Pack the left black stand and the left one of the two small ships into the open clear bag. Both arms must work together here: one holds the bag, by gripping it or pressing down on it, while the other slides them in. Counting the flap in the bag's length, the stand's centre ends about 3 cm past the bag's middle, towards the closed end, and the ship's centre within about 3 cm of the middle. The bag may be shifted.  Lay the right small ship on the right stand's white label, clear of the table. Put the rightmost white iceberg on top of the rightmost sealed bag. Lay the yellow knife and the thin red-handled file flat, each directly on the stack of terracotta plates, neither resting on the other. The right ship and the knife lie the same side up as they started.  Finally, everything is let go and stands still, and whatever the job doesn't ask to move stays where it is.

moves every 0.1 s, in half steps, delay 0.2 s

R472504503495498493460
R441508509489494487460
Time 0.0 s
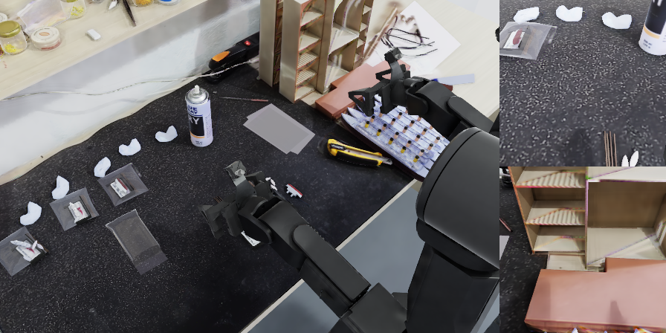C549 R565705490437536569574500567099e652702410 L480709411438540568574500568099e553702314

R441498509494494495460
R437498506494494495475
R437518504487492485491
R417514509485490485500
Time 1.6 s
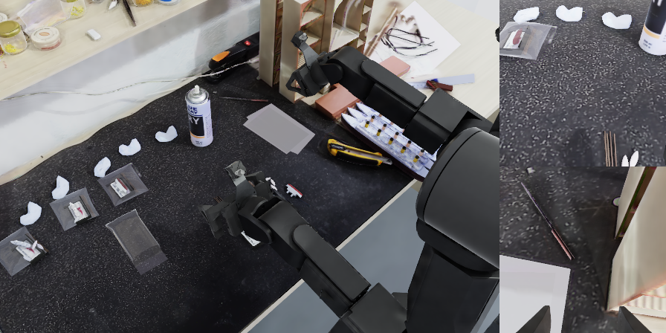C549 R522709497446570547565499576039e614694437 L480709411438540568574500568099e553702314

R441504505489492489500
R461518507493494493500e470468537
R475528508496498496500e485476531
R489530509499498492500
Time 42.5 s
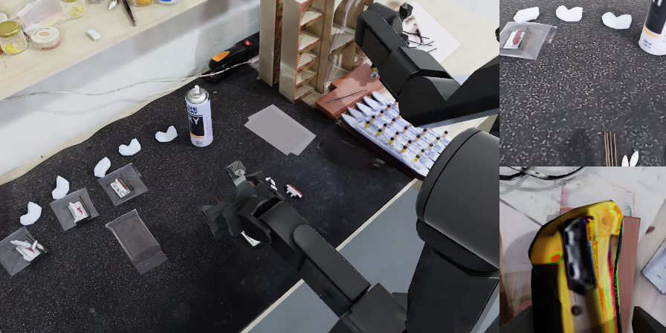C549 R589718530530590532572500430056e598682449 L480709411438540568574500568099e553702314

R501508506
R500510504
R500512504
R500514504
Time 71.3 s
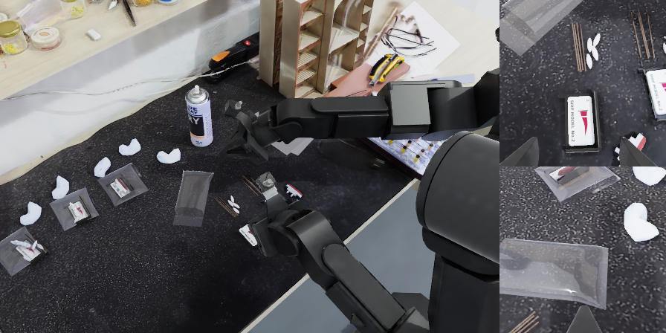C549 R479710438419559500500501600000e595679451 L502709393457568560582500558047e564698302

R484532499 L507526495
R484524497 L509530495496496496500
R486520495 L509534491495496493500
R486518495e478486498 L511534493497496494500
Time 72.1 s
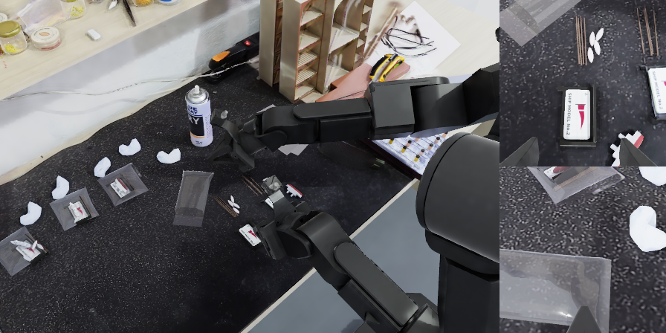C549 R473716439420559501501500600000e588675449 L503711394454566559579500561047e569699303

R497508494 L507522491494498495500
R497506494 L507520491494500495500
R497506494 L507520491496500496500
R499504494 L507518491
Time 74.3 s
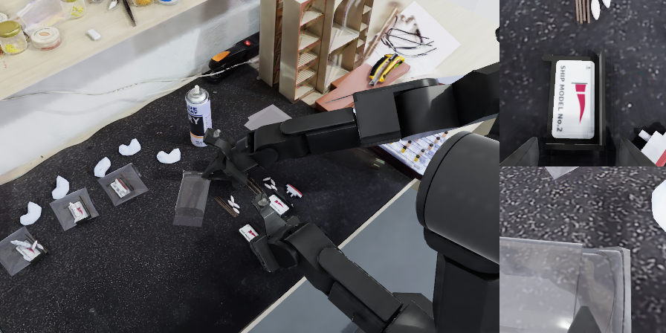C549 R470727437420560499500502600000e581672445 L502729395460575553579498562047e567700306

R503518506 L487506513
R503516506 L489500511
R505516507 L491500509
R507514507 L493500507
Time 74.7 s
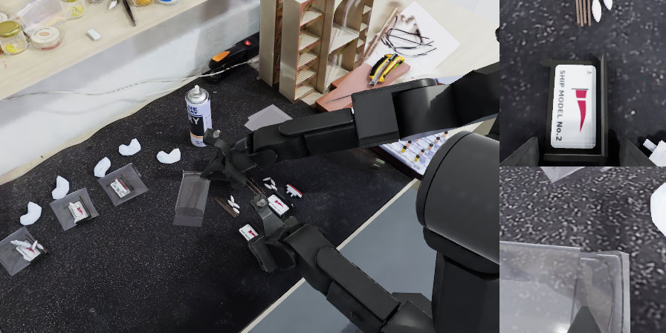C549 R469728437419559499500502600000e580672444 L501730396460574553579498562047e566700307

R507514507 L493500507
R507512507 L493500507
R507512507 L493500507
R507512507 L493500505
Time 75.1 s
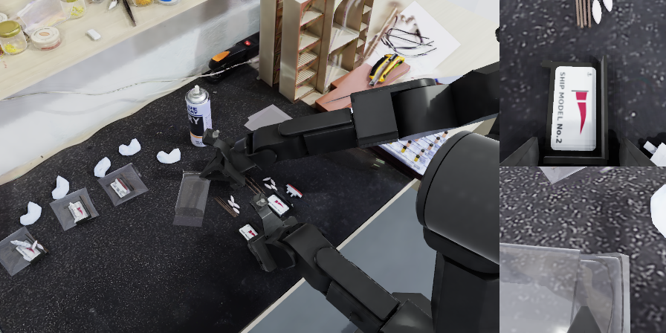C549 R468728437419559500500501600000e579672444 L501730396459574553579499562047e566700307

R507512507 L496500504
R507512507 L496500502
R507512507
R507512507
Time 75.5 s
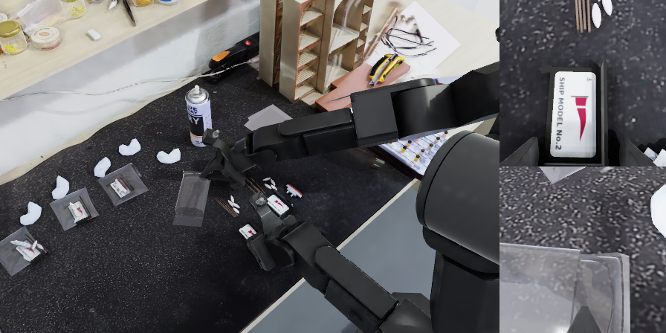C549 R468728437419559500500501600000e579671444 L500730397459574553579499562047e566700308

R507512507 L496496502
R507512507 L496490502
R507512507 L496490502
R507512507 L496490502
R507512507 L498490502
R506510505 L496490502
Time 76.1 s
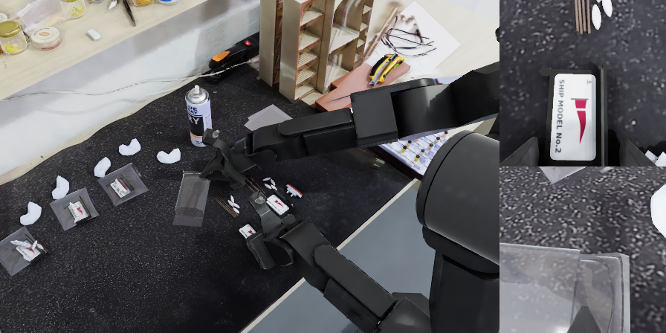C549 R468728437419559500500501600000e579671444 L500730397460575553579499561047e565701308

R506510505 L496490502
R508510505 L496490500
R508510505 L496492500
R506510503 L498494500
R504510500 L498494500
R506510503 L498494500
R508510505 L500494500
R506510503
R506510501
R506510503
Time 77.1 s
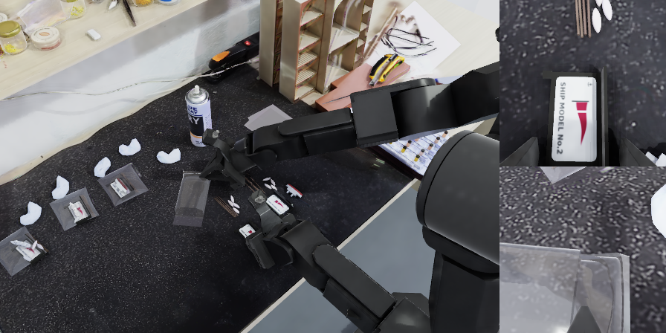C549 R468728437419559499500501600000e579671444 L500729397459574553579499561047e565701308

R506510503
R506510503 L500504500
R506510503 L500506500
R506510505 L500506498498500500495
R508510505 L500506498498500500495
R508510505 L500506498500500500490
R506510503 L500506498500502500490
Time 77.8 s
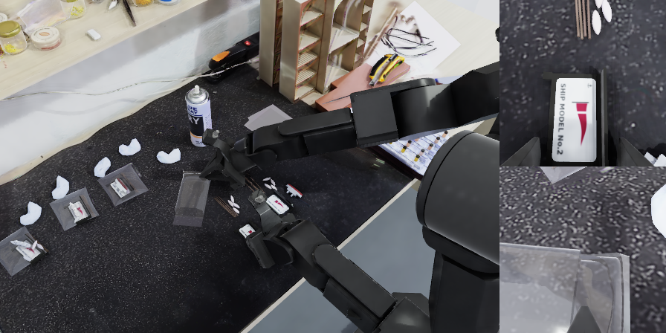C549 R468728437419559499500501600000e579671444 L500729397459574553579499561042e565701308

R504508500 L502508498498500498490
R506510501 L500506498498500498490
R506510503 L502504500500500498495
R506510503 L502504500500500500495
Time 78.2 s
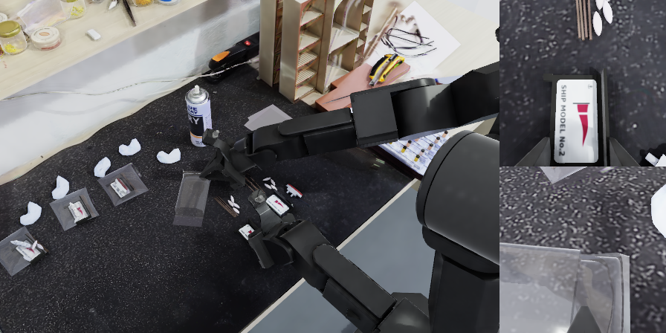C549 R468728437419559499500501600000e579671444 L499729397459574554579500561033e565701308

R506510503 L498474500500502500495
R508510503 L496444500500504498505
R506510503 L462442497504518502500
R506510501 L428448495507532509500
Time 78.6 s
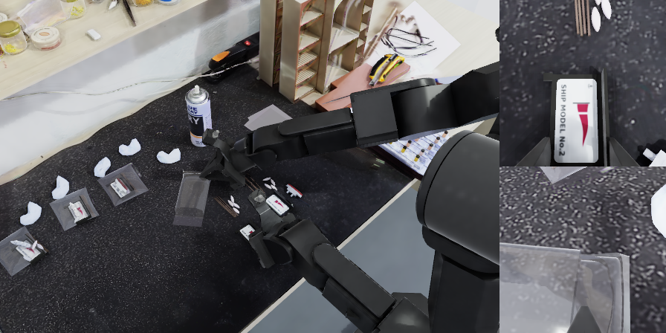C549 R468728437419559499500501600000e579671444 L501727397463577552580498560033e560700306

R506510501 L400476477499532512500
R506510503 L410502476498532504500
R506510503 L418516478496532502500
R508510503 L412514476496530502500
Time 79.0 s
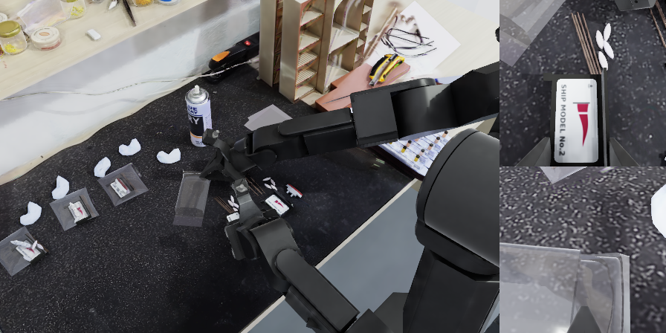C549 R468728437419559499500501600000e579671444 L490719397474572564592498539033e545696301

R508510503 L412510478498530502500
R506510501 L414512478498532502500
R504508498 L421518481496532500500
R506510501 L427520481494526497500
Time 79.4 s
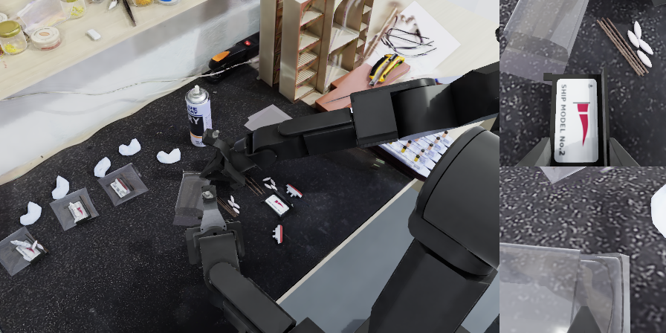C549 R468728437419559500500501600000e579671444 L474719394493571570600500510033e521686297

R506510503 L447516487496516498500
R506510503 L466526501498508498500
R506510503 L485534511498506498500
R506510503 L491532515498504496500
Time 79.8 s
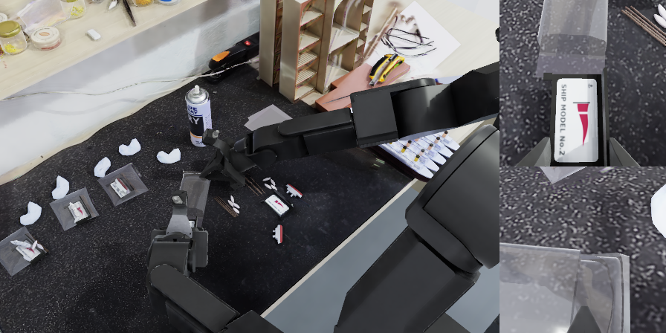C549 R468728437419559500500501600000e579671444 L464721392503571570600501495033e508678299

R506510503 L493522515
R506510503 L499516514500502498500
R506510503 L507512517
R506510503 L508512521
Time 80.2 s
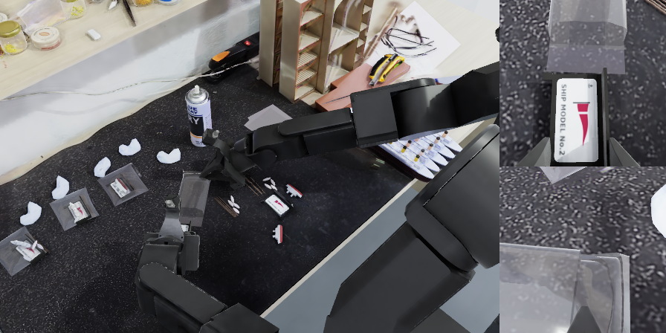C549 R468728437419559500500501600000e579671444 L460725394504572569600501493033e504677303

R506510503 L510510525
R508510503 L510508525
R508510503 L508508523
R506510501 L506506519
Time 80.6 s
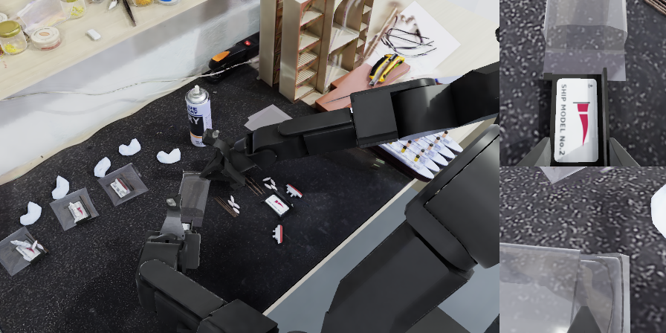C549 R468728437419559500500501600000e579671444 L461727396505572569600501492033e504678305

R504508498 L507504515
R506510501 L505504511
R506510503 L505504509
R506510503 L505502507
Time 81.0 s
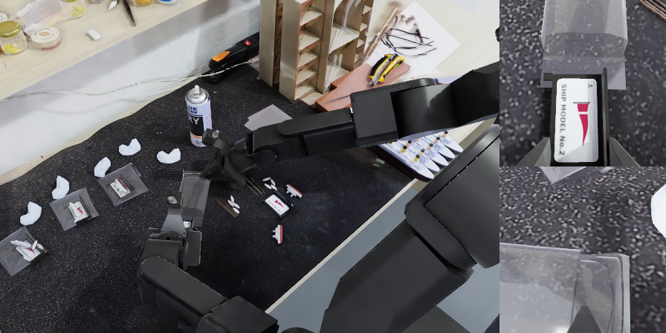C549 R468728437419559500500501600000e579671444 L461727397505572569600500492033e504678306

R506510503 L502502504
R506510503
R506510503
R506510503
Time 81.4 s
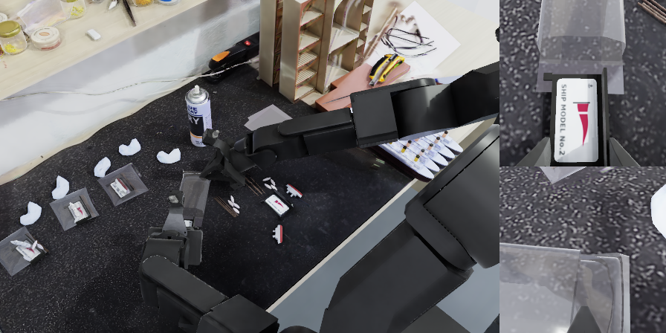C549 R468728437419559500500501600000e579671444 L462728398506572570600500492033e504678307

R508510503
R508510503
R506510501
R504508498 L499502506498504500500
R506510501 L497502510498506500500
R506510503 L495500512
R506510501 L497502510
R506510503 L503504510
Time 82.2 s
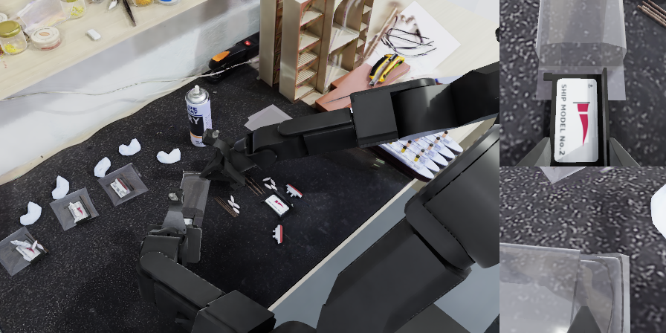C549 R468728437419559500500501600000e579671444 L461728400507572569599500490033e502678309

R506510503 L503502512
R506510503 L501498514
R506510503 L499500512
R508510503 L501500510
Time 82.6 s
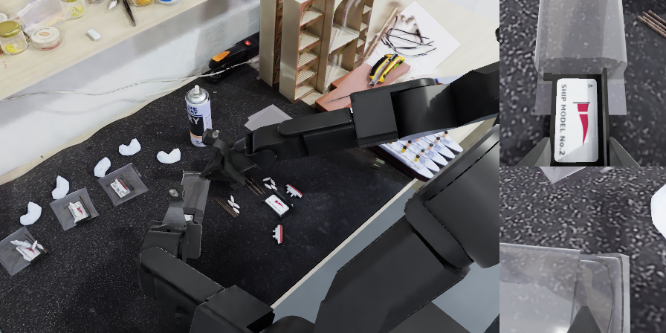C549 R468728437419559500500501600000e579671444 L462728402508572569599500489033e502678311

R508510503 L503502510
R506510501 L501502512
R504508498 L501500512
R506510501 L499500514
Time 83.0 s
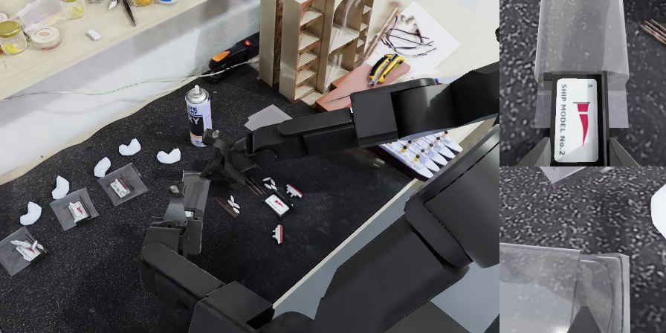C549 R468728437419559500500501600000e579671444 L462728405508572569599500489033e502679313

R506510503 L501502512
R506510503 L501500512
R506510503 L501500512
R506510503 L501500512
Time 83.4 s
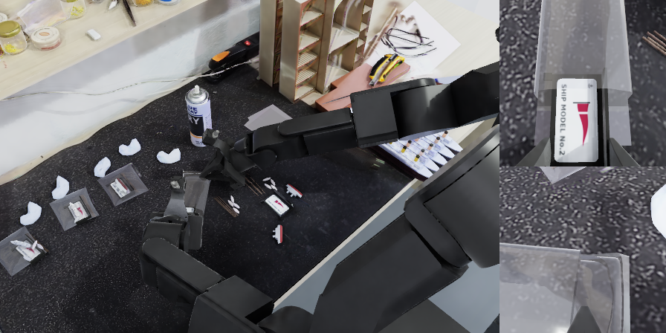C549 R468728437419559500500501600000e579671444 L462728407508572569599500489033e502679315

R506510503 L501500510
R506510503 L501500512
R508510503 L499502512
R508510503 L501500512
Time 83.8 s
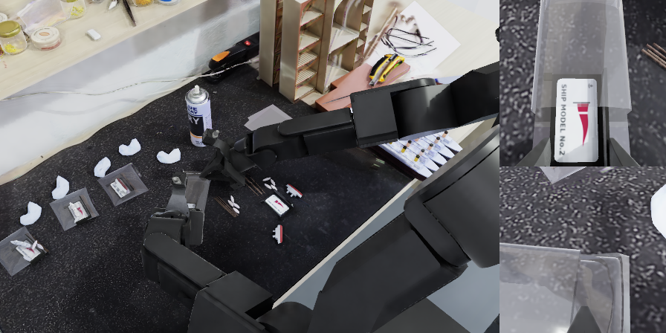C549 R468728437419559500500501600000e579671444 L463728410508572569599500489033e501680317

R506510501 L503500512
R504508498 L501502512
R506510501 L499500512
R506510503 L499500506
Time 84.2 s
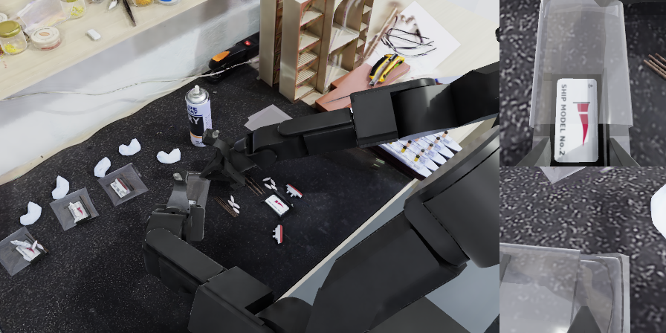C549 R468728437419559500500501600000e579671444 L463728412508572569599500489033e501680319

R506510503
R506510503
R506510503
R506510503
R506510503
R506510503
R506510503
R508510503
R508510505 L500502498498502500514
R506510503 L500502498498502500513
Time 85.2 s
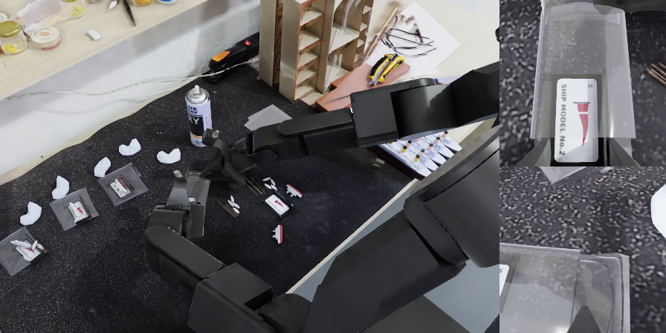C549 R468728437419559500500501600000e579671444 L463728413508572569599500489033e501680320

R504510498 L498498500500500500509
R506510501 L496494502
R508510503 L498494502
R506510503 L498494502
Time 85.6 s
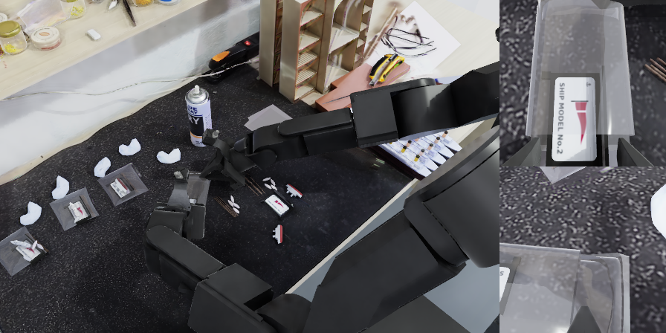C549 R468728437419559500500501600000e579671444 L463729413508572568599499489044e501680319

R506510501 L494482477
R506510501 L494468453
R506510501 L496442435
R506510501 L503434420
R506510503 L535448443504500504495
R506510503 L559466465505498507495
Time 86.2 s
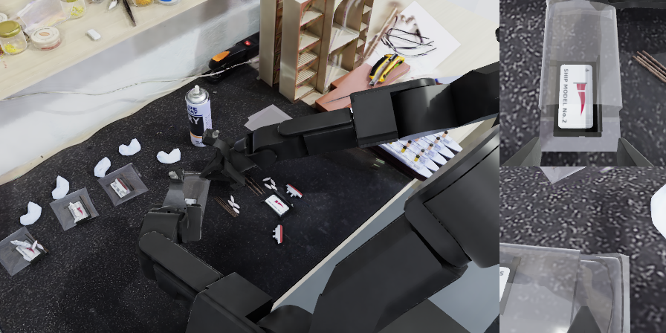C549 R468728437419559500500501600000e579671444 L463721406509572569599498489044e502679313

R506510503 L581482471504500502490
R506510503 L560486483504502500490
R506510503 L557484491506502501492
R508510503 L567486490506498501500
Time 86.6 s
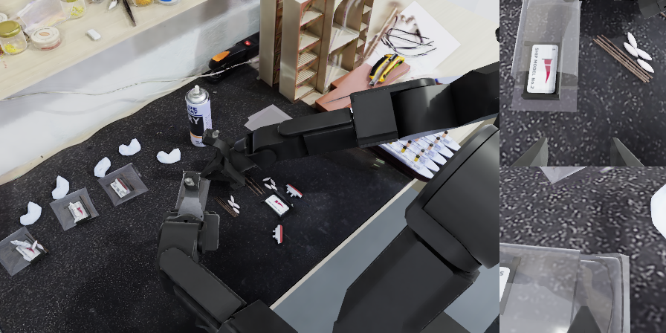C549 R468728437419559500500501600000e579671444 L473715397506571570600500491031e511681300

R508510503 L590488482508500499500
R506510501 L569496488
R504508498 L559490489504500500500
R506510501 L561484487506496503500
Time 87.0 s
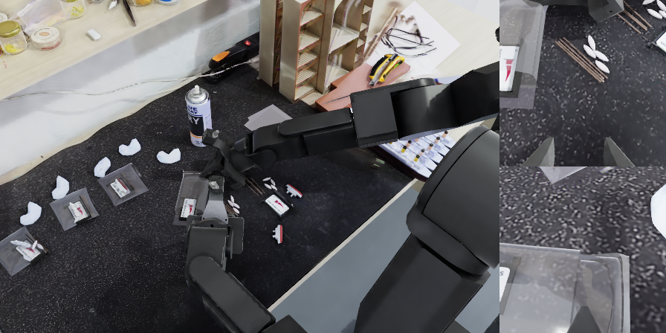C549 R468728437419559500500501600000e579671444 L483714395506569572600500493029e518683295

R506510503 L588486482506500501500
R506510503 L570496484
R506510503 L557488487506500501500
R508510503 L556488485506496503500
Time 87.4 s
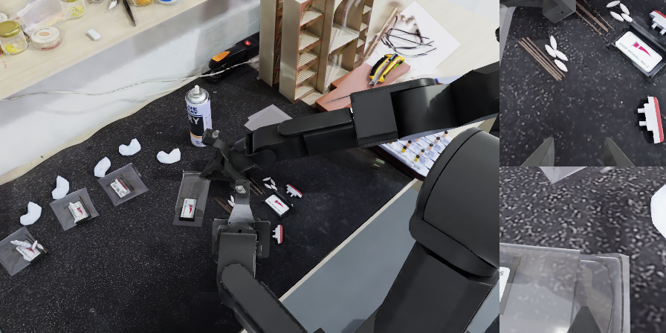C549 R468728437419559500500501600000e579671444 L497712393506567574600499493029e529686290

R508510503 L572492484
R506510501 L565494488504500496500
R504508498 L537490493
R506508501 L522504496
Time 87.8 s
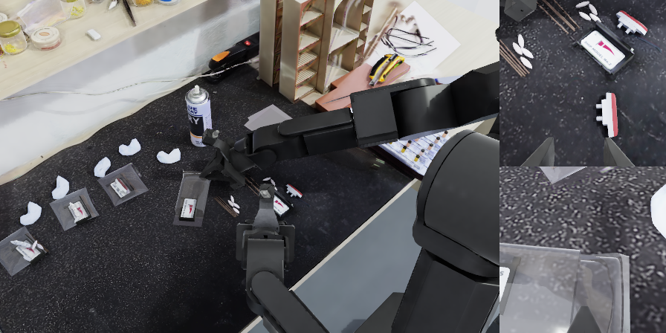C549 R468728437419559500500501600000e579671444 L506711391503565576600500496029e537687287

R506510501 L518516500
R506508501 L520520500
R506510501 L520522498
R506510501 L518522498
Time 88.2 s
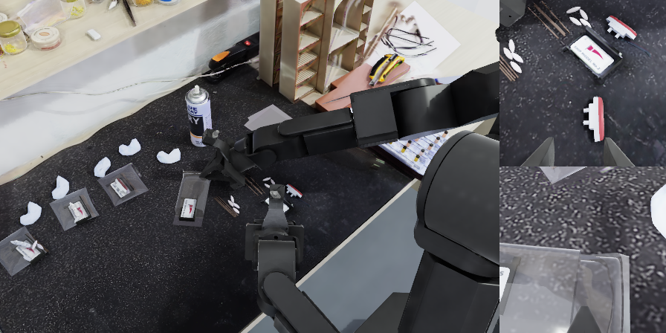C549 R468728437419559500500501600000e579671444 L507711392502564577600502496029e540688286

R506510499 L520524498498498496500
R506510501 L520526496
R506510501 L522526496e513500493
R506510501 L516522495
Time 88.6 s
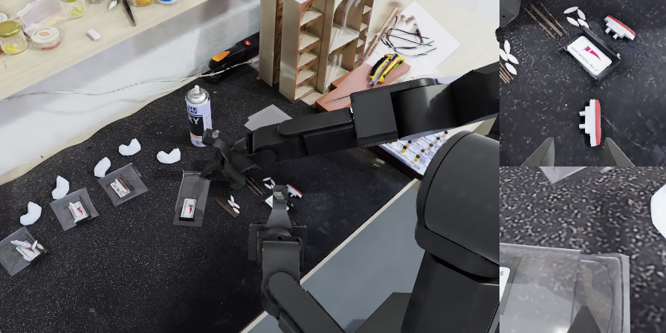C549 R468728437419559500500501600000e579671444 L509713393501563577600502497029e542689287

R506510501 L513518491
R506510501 L507514489
R506510503 L507514489
R506510501 L507514489
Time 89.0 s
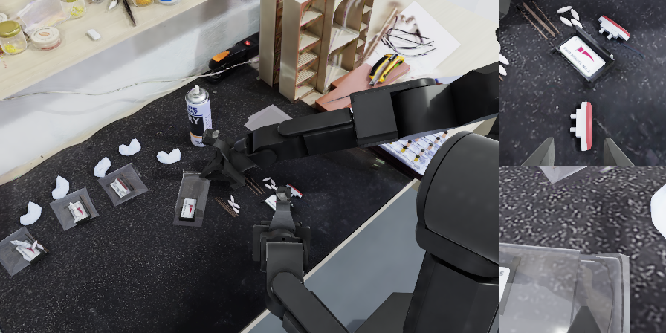C549 R468728437419559500500501600000e579671444 L510714394502563578600501497029e543689287

R506510503 L507514489
R506510503 L505510492
R506510503 L502504498
R508510503
R508510503
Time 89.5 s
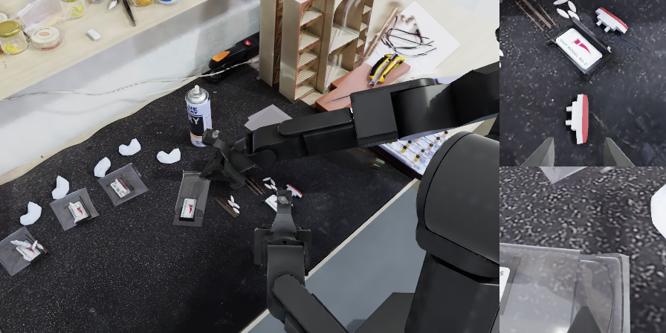C549 R468728437419559500500501600000e579671444 L511716392502564577600500497029e543689287

R506510501
R504508498
R506510501 L499522508
R506510503 L497538514
R506510501 L499538516
R506510503 L498526520
R506510503 L496516522
